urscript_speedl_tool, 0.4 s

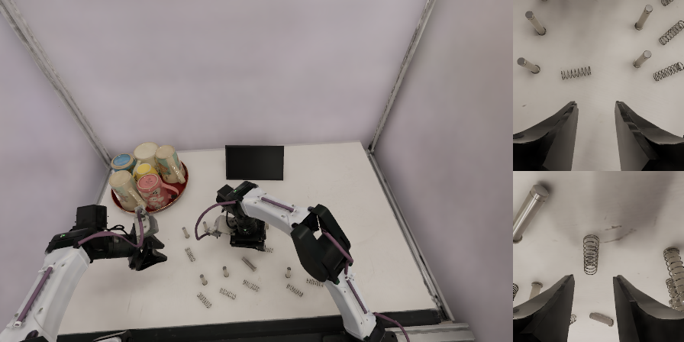R -10 811 404, 4 100 -2, 7 2 100, 38. L -286 710 332, 77 55 32, 40 -3 -92, 37. Camera 859, -2 75 66, 100 3 0

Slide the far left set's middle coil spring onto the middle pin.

speedl(in_tool([0.002, 0.001, 0.000, 0.00, -0.06, -0.01]), a=5) # right
rq_move(143) # right
speedl(in_tool([0.000, 0.000, 0.000, 0.00, 0.00, 0.00]), a=5) # left
rq_move(147) # left
